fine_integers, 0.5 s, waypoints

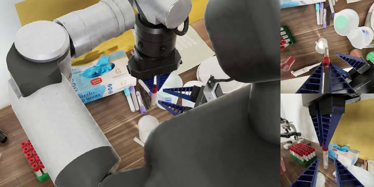R 332 -41 173, 74 67 0, 67 -74 0, 36. L 347 -21 205, 0 0 -100, -16 -99 0, 14. Camera -130 260 977, 51 -26 -82, -45 -89 0
33237,-4136,17320,-17880,-6907,-17972,3596,34734,-2102,20487,31288,-2486,52,1381

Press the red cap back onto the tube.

30678,-6267,17242,-17903,-6886,-17919,3606,35293,4321,20291,31184,3518,106,0
